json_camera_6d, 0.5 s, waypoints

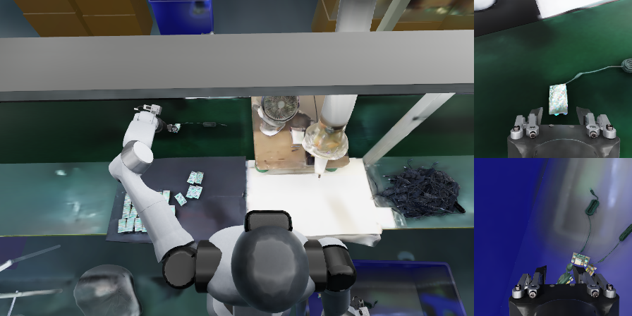R 621 826 1385, 31 26 92, 25 91 -34, 43. L -365 -169 1349, 15 -3 99, 96 25 -14, 56. Camera 1927, -1 -45 -89
{"right": {"position": [0.621, 0.826, 1.385], "rotation": [0.918, -0.332, -0.215, 0.248, 0.907, -0.340], "gripper": 0.043}, "left": {"position": [-0.365, -0.169, 1.349], "rotation": [0.246, -0.967, -0.072, 0.957, 0.254, -0.139], "gripper": 0.056}}

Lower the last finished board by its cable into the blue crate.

{"right": {"position": [0.612, 0.799, 1.321], "rotation": [0.919, -0.327, -0.221, 0.241, 0.909, -0.341], "gripper": 0.044}, "left": {"position": [-0.358, -0.177, 1.390], "rotation": [0.244, -0.967, -0.070, 0.958, 0.252, -0.137], "gripper": 0.056}}
